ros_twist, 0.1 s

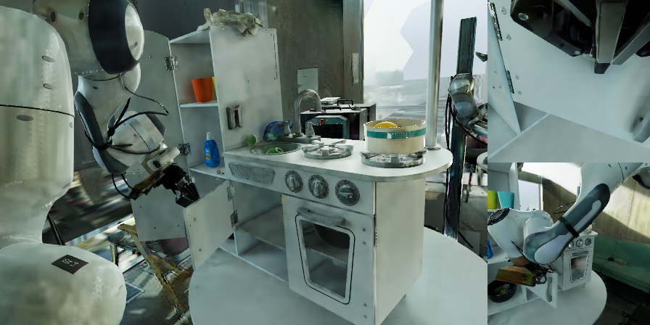R 509 257 -147, 28 -46 -84, -85 -53 1, 0. Camera -65 -387 204, 75 61 -24, 60 -79 -10

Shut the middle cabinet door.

twist: {linear: {x: 0.100, y: -0.174, z: 0.000}, angular: {x: 0.08, y: 0.10, z: 0.89}}
gripper: {position: 0.000}
